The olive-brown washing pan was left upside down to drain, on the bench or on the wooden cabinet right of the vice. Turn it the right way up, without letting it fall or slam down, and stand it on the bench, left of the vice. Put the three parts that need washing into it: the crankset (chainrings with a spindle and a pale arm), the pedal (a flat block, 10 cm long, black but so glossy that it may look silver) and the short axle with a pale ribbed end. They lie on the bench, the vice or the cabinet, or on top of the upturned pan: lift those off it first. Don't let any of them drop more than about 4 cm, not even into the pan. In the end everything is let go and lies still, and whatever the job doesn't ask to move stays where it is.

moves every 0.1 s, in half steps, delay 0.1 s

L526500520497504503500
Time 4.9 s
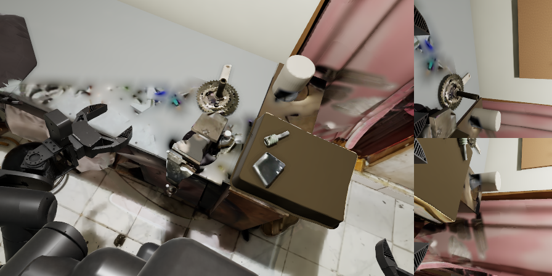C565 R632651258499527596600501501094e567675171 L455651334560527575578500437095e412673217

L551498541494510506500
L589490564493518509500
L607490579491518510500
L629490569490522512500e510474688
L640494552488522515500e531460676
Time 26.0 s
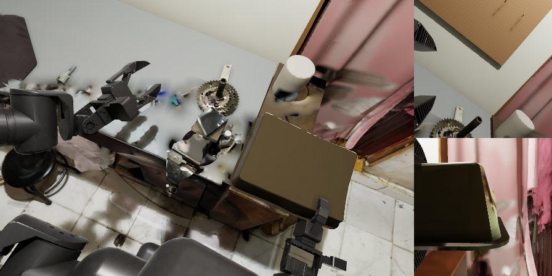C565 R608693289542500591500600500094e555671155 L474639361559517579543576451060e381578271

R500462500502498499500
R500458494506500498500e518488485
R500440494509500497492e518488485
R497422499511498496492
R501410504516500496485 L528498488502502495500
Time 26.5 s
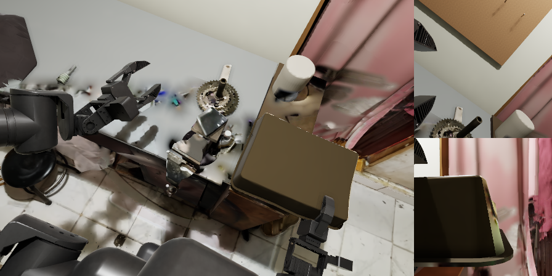C565 R608683289541497591500600503093e559669153 L474639361559517579543576451060e381580272

R506404504518500496488 L556494473506504487500
R506404511518500496478 L580494461509506484500
R510404517517500494482 L587494458510506486500
R514406527518500496472 L586496456511508490500
R511440519511500496479 L553494475506504494500
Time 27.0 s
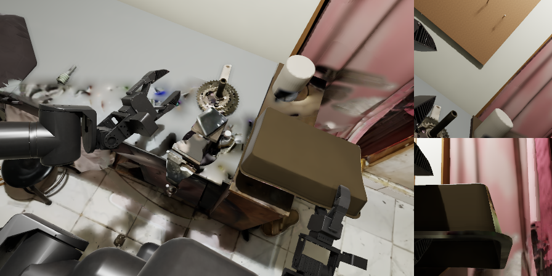C565 R609662292540484590503599516068e561670154 L491637354564506576547576455060e380599276

R511442524513500495486e527508527 L548488481507500491500
R517434536516500496479e533514544 L576480469515506495500
R520420550518498496482 L598496452512510498500
R525430557518498496473 L596492455517510505500
R526434561517498494481 L596496453518510508500
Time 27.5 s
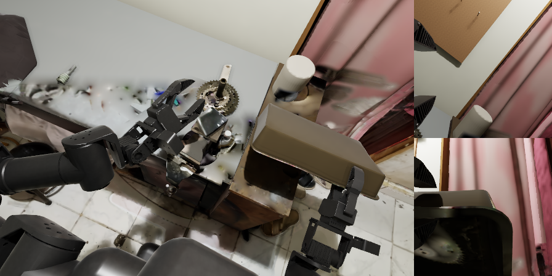C565 R613648300539473588505596528038e567673164 L508634346567495574547580462060e386639274

R525446559515500495478 L598498452519512512500e572556536
R524452555514500497485 L598500452519512517500e575544539
R519468546506500500483 L595502457520510520500
R516478539502500499488 L595502457521512522500
R516478539492500503487 L598504459521512524500
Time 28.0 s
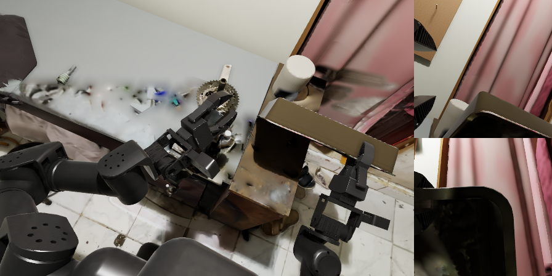C565 R619639314538465585506593535009e573675180 L531632336574491567533591476060e405650284

R521474546486500507494 L597504461523510524500
R518472545486500507500 L597506461524510519500
R515472543486500507500 L595512464523510517500
R509478524492498503500 L596518470521510516500
R501482508 L594518473522510515500
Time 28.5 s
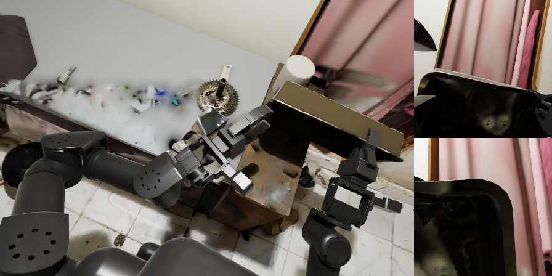C565 R624636324540480589500598522002e577675190 L555631327581490558516599494060e425649296

R500484500 L593518475524510513500
R502484499 L594522477520508510500e574504505
R502484499 L591526482519508506500e573510497
R502484499 L588530484518508504500
R502486499 L573530489517506505500
